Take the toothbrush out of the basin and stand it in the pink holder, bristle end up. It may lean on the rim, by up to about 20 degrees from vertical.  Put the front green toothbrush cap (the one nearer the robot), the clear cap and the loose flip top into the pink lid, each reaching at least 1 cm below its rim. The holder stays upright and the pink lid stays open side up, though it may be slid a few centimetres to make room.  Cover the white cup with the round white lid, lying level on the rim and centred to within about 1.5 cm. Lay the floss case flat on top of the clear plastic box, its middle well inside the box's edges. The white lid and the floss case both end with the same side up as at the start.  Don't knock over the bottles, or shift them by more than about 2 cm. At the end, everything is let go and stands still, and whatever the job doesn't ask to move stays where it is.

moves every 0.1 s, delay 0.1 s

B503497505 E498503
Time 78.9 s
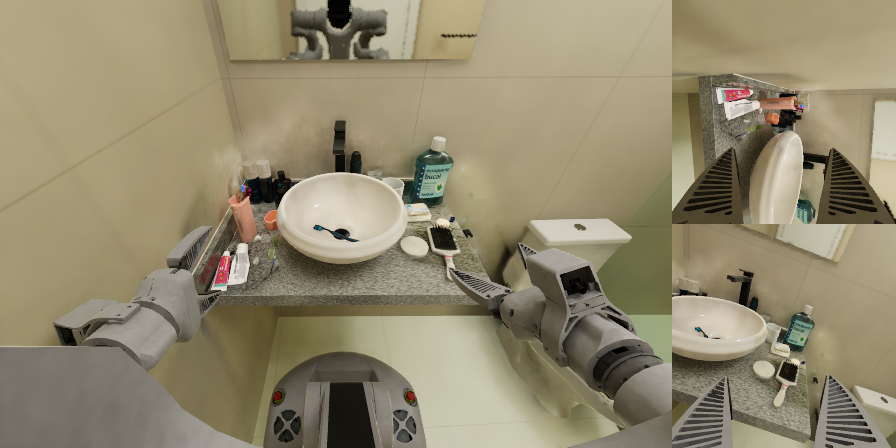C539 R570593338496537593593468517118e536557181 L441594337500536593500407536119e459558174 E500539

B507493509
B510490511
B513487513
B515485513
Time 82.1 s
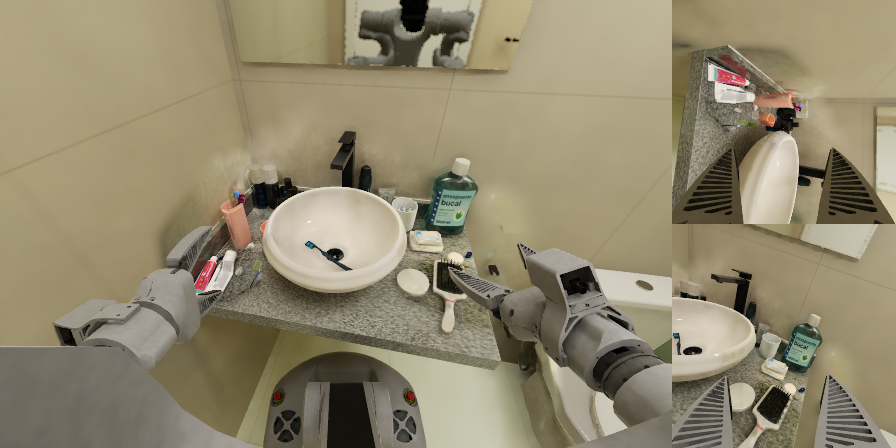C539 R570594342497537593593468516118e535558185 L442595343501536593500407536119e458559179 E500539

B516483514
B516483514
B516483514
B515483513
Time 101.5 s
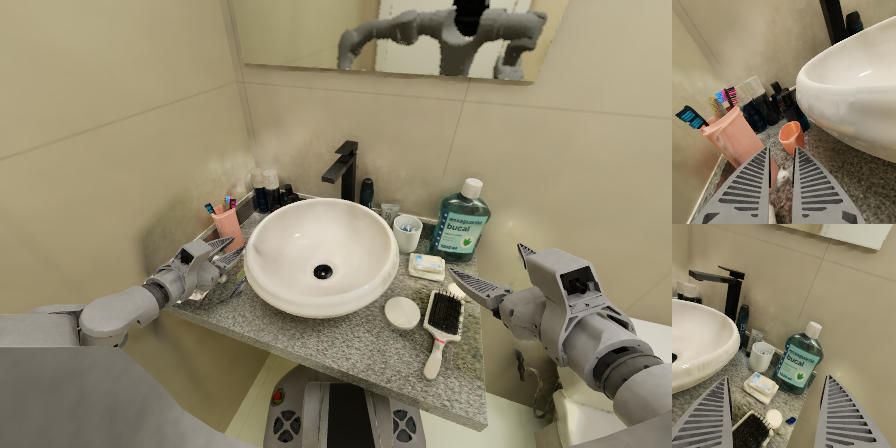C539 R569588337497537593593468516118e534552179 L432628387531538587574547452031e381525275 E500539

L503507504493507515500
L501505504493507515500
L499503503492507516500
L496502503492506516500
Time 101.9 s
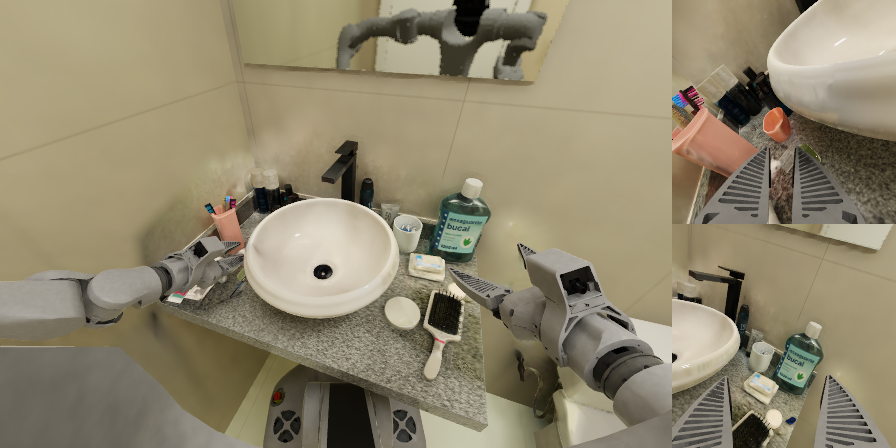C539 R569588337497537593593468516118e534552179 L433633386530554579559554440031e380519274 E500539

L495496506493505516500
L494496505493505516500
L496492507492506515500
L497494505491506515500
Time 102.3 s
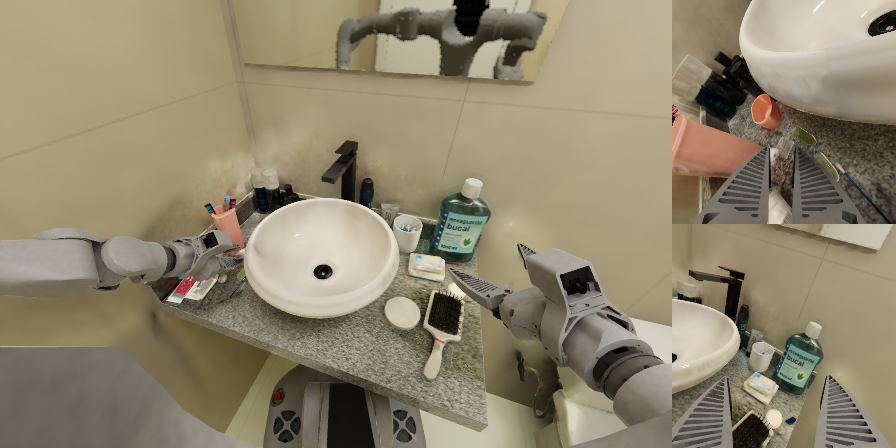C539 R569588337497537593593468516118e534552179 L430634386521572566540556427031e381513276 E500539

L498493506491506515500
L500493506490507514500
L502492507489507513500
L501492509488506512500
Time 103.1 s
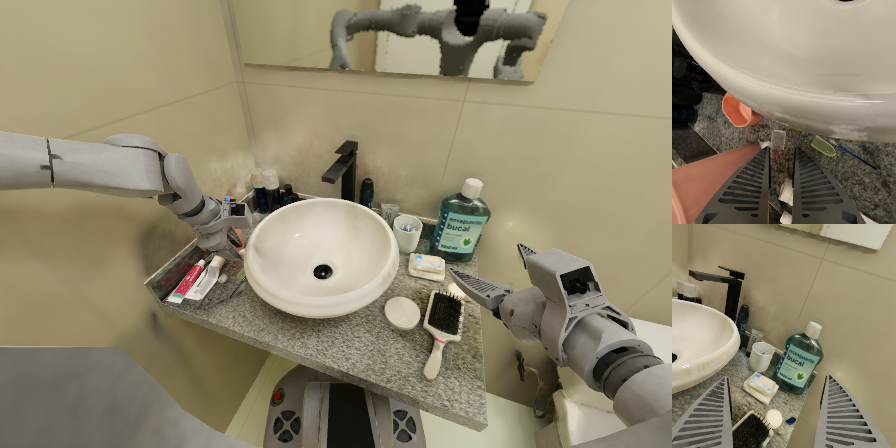C539 R569588337497537593593468516118e534552179 L431632387503594533511533406031e393503297 E500539

L506490510489506508500
L506492510491505507500
L504495508496503504500
L502497506
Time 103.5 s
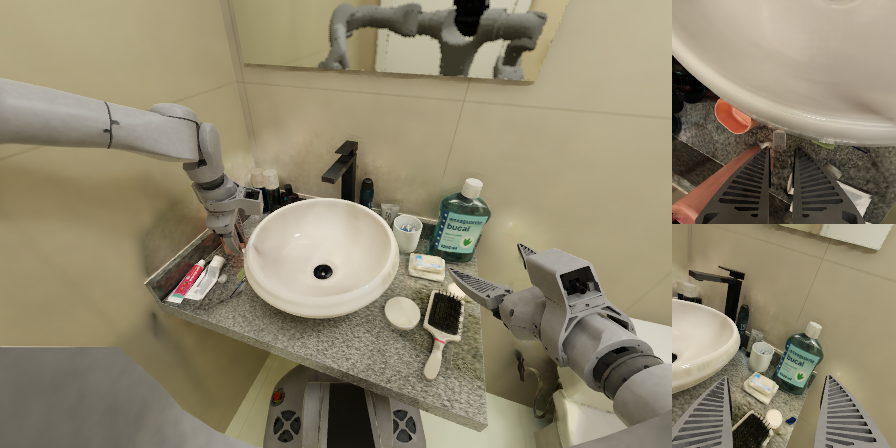C539 R569588337497537593594468516118e534552179 L433629389496598520503520402031e403499308 E500539

L500499502
hold
L500499502
L500499502
L500509504500502501505
L500518505500503500505
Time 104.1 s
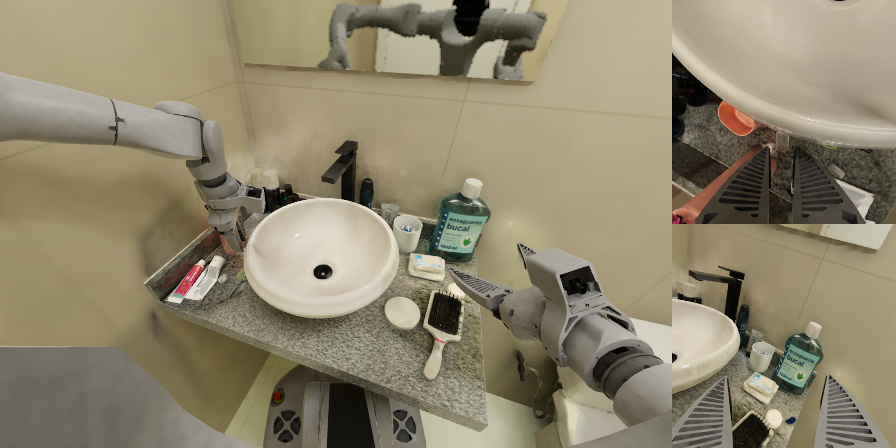C539 R569588337497537593593468516118e534552179 L433630390496598521502521402033e405499309 E500539

L500516502
L499514502
L499513504
L500513503
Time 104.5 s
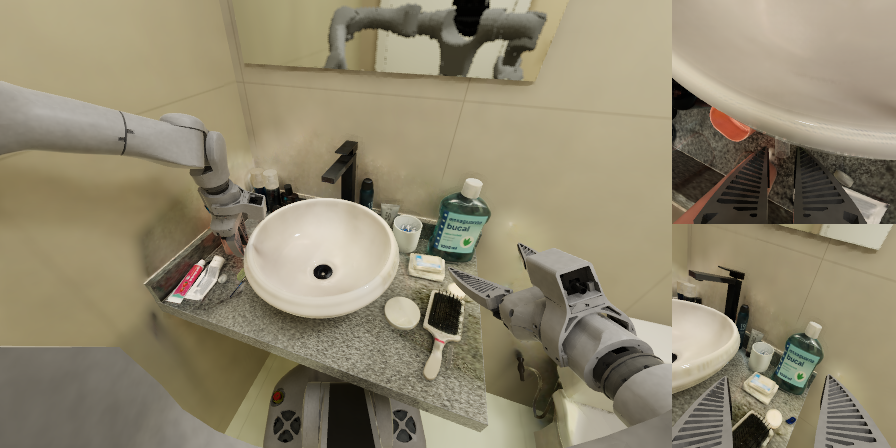C539 R569588337497537593593468516118e534552179 L432636391496598520501520402035e406502310 E500539

L501510503500501500500
L501506502
L501505502
L500505503
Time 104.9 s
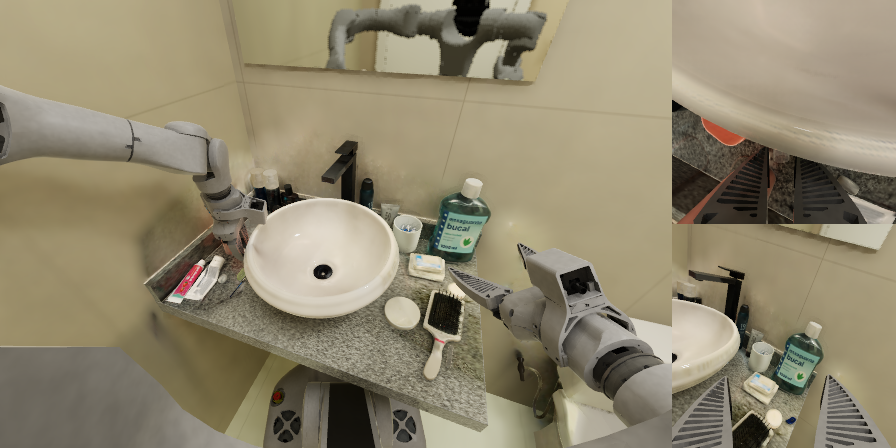C539 R569588337497537593593468516118e534552179 L432639391496598520500520402035e407504311 E500539

L501505503
L501505503
L501505503
L501505503
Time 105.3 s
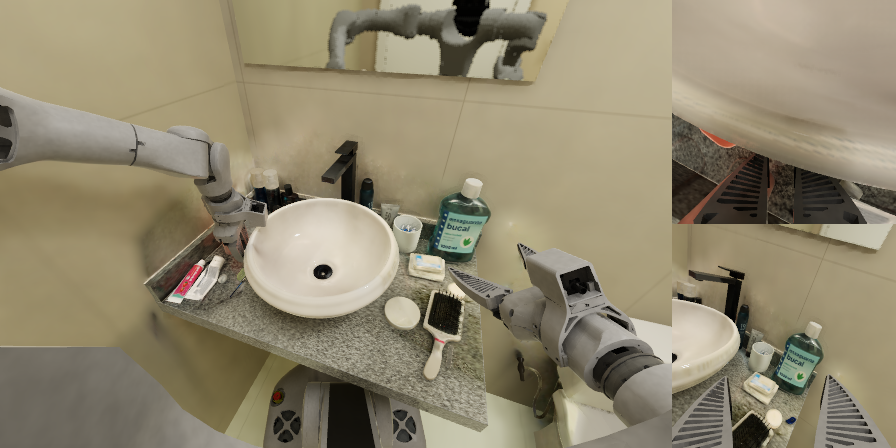C539 R569588337497537593593468516118e534552179 L432641391496598520500520402035e408505312 E500539

L502502503
L502500503
L501500503
L501500502
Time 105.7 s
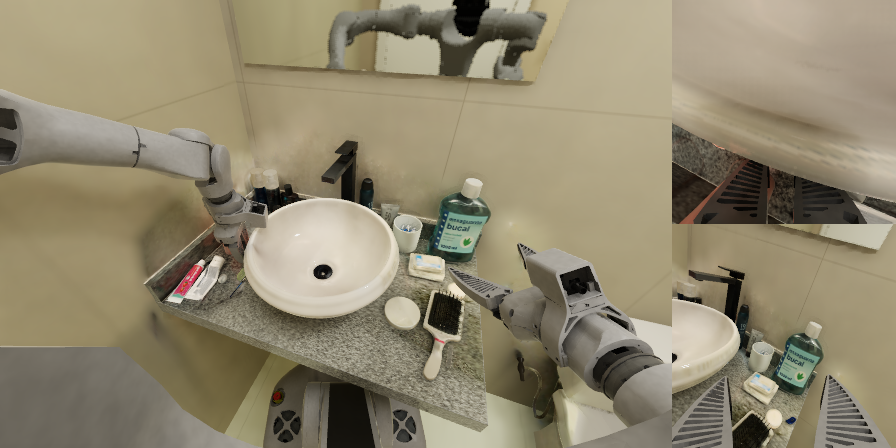C539 R569588337497537593593468516118e534552179 L432642392496598520500520402035e409506312 E500539

L502500502
L502499502
hold
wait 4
L500500500500500500480
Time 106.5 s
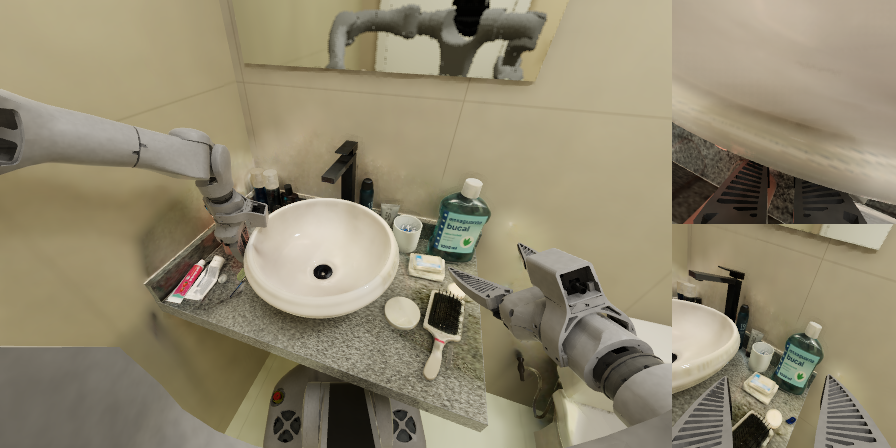C539 R569588337497537593593468516118e534552179 L432641392496598520500520402035e409506312 E500539

L500500500500500500480
L500500500500500500493
hold
hold
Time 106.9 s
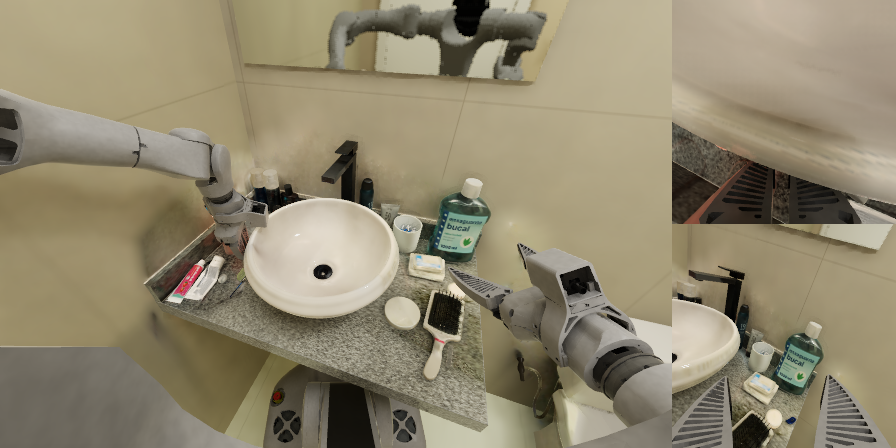C539 R569588337497537593593468516118e534552179 L432641392496598520500520402020e408504312 E500539

hold
L500485497501501501506
L501470494
L499465499502509503500
L499467505503516504500
L505474509503518504500
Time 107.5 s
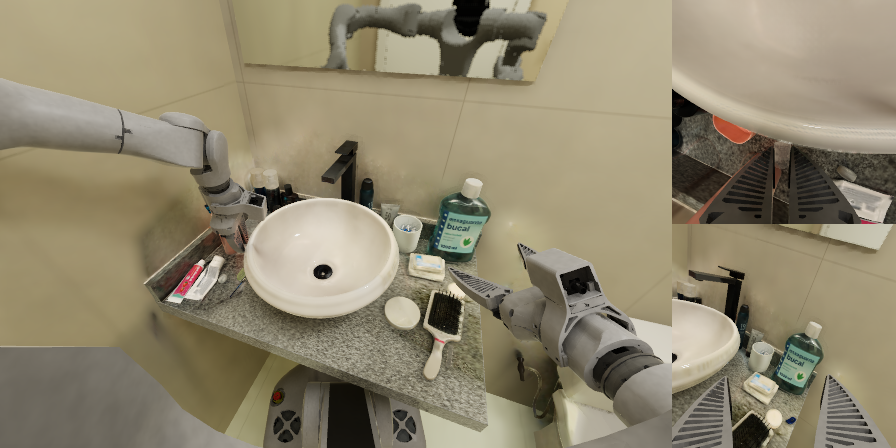C539 R569588337497537593593468516118e534552179 L433630392496597524487523404020e406499309 E500539

L507480513504519505500
L510491516504519505500
L514498519503519505500
L508501513502511503500
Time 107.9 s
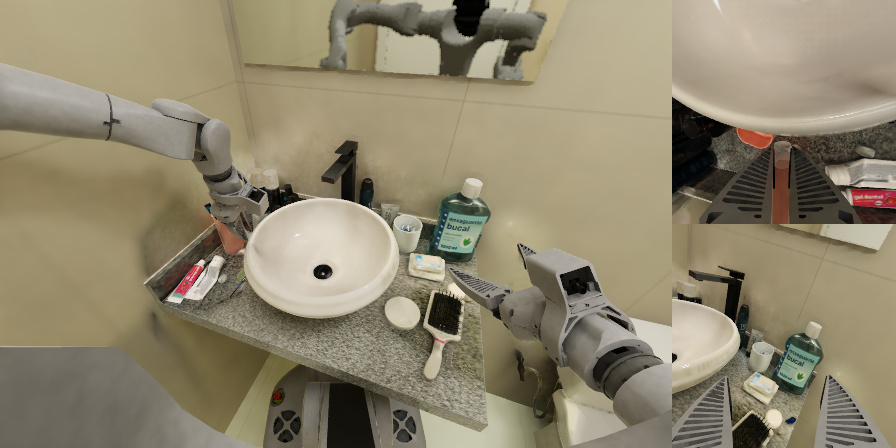C539 R569588337497537593593468516118e534552179 L437625398496595530460526412020e406496309 E500539

L507503510501509502500e504506504
L505504512502510503500e505507505
L506506509501510503500
L505505508501508503500
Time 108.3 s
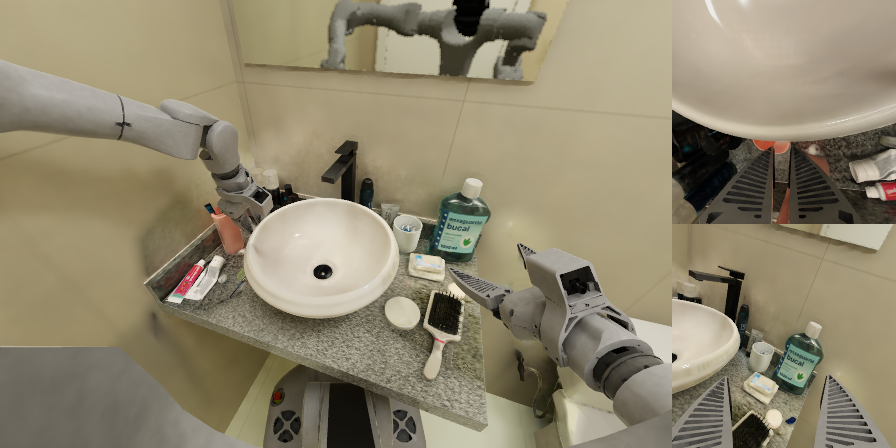C539 R569588337497537593593468516118e534552179 L440625403498594533449527419020e409497311 E500539

L503503505500505502500
L502503504500504501500
L501503504501504502500
L501503504501504502500
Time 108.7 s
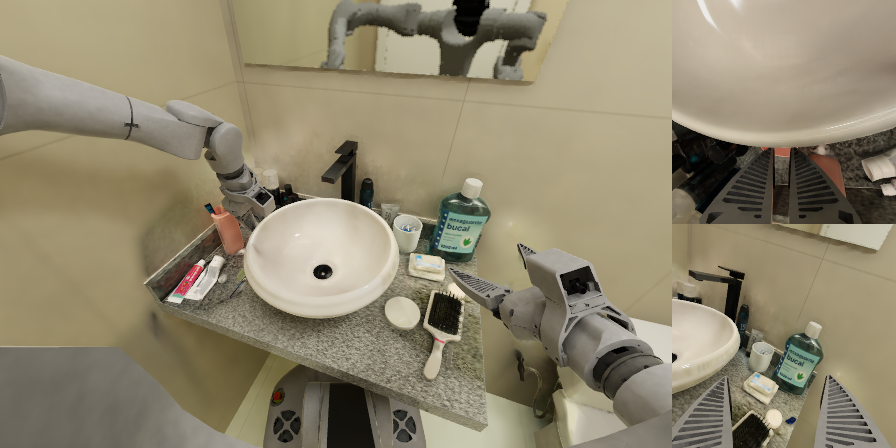C539 R569588337497537593593468516118e534552179 L442626406498594535443527422020e411497313 E500539

L502503503500504501500
L501503504500504501500
L501503504501504502500
L501503503501503502500
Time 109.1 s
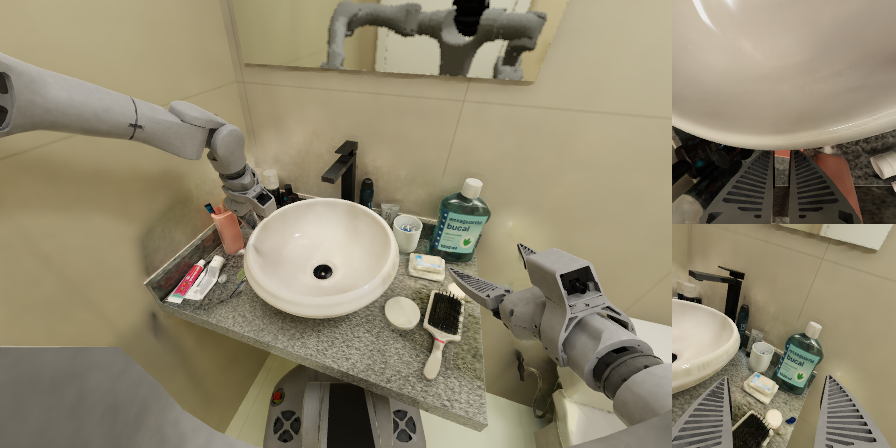C539 R569588337497537593593468516118e534552179 L443626408499593536439528426020e412498313 E500539

L500502501
L499502500
L498502500
L498502499
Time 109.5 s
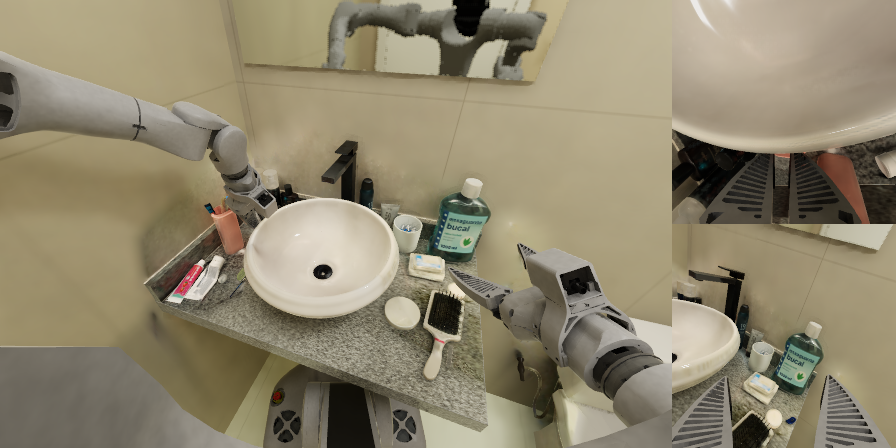C539 R569588337497537593593468516118e534552179 L443627408498593536438527427020e413498314 E500539

L498501499
L498501499
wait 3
L500507502
L499512504
L500513505
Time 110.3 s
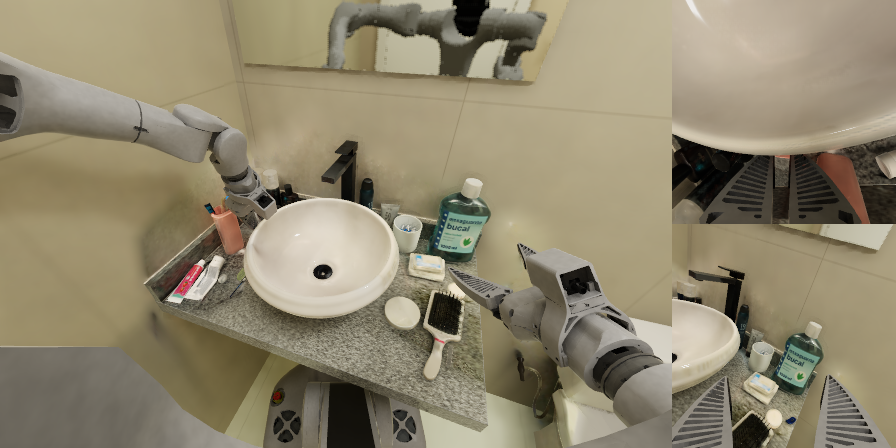C539 R569588337497537593593468516118e534552179 L442630409498593536438527427020e414500315 E500539

L501510504
L502507504
L501506503
L501505503
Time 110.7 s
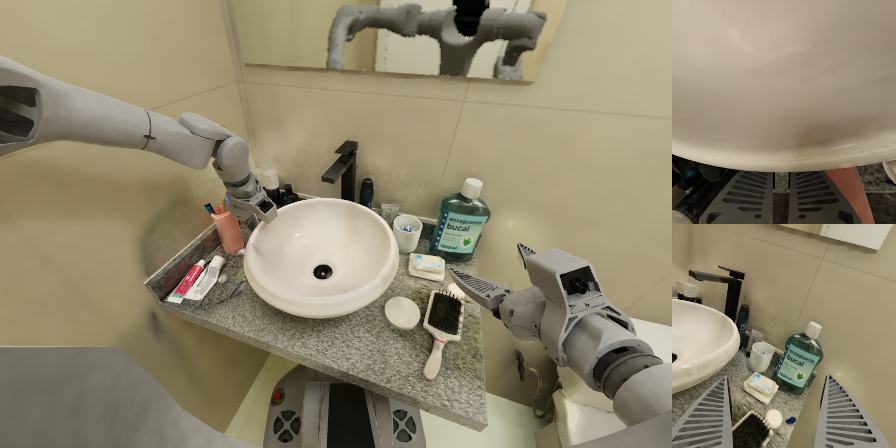C539 R569588337497537593593468516118e534552179 L442633409498593536438527427020e415502316 E500539

L502504503
L502504504
L502504504
L502503503
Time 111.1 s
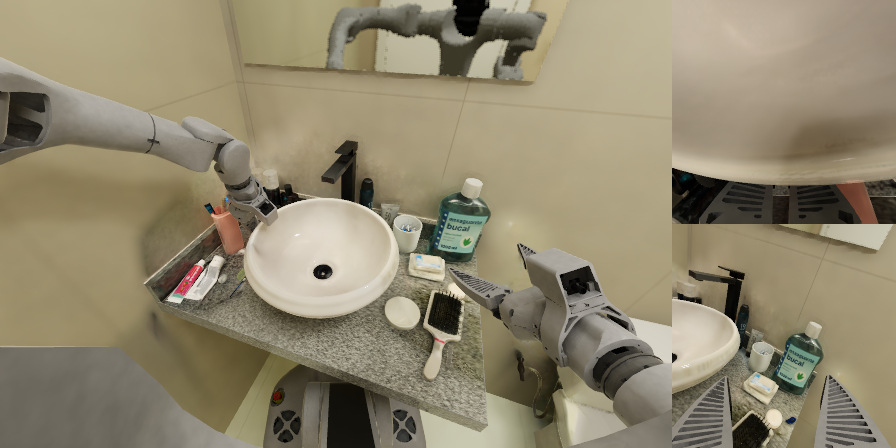C539 R569588337497537593593468516118e534552179 L442635410498593536438527427020e416503317 E500539

L502501502
L502500502
L502499502
L502499502
